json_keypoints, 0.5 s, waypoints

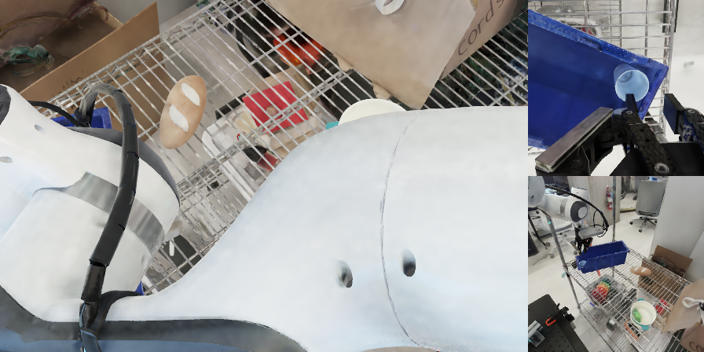R 598 358 172, -13 0 -99, -99 -4 13, 32. Camera 337 332 855, 38 -28 -88, -60 -80 0
{"arm": {"points": [614.3, 357.7, 291.3, 624.3, 359.3, 168.9, 572.6, 357.3, 175.8]}}

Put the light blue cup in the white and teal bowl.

{"arm": {"points": [640.4, 380.9, 281.5, 651.0, 382.5, 159.1, 599.7, 377.1, 165.7]}}
